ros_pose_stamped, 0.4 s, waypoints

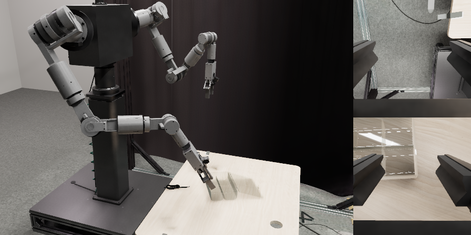R 552 -165 92, 50 20 -84, 38 -93 0, 58. L 367 462 296, -1 -1 -100, 0 -100 1, 74. Camera 849 -1408 860, -33 88 -34, 94 35 0
right_pose: {position: {x: 0.5520, y: -0.1645, z: 0.0924}, orientation: {x: -0.941, y: -0.186, z: -0.278, w: 0.054}}
right_gripper: {position: 0.0581}
left_pose: {position: {x: 0.3674, y: 0.4619, z: 0.2960}, orientation: {x: 1.000, y: -0.002, z: -0.006, w: 0.005}}
left_gripper: {position: 0.0742}

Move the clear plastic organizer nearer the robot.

right_pose: {position: {x: 0.5597, y: -0.1729, z: 0.0817}, orientation: {x: -0.938, y: -0.201, z: -0.276, w: 0.059}}
right_gripper: {position: 0.0742}
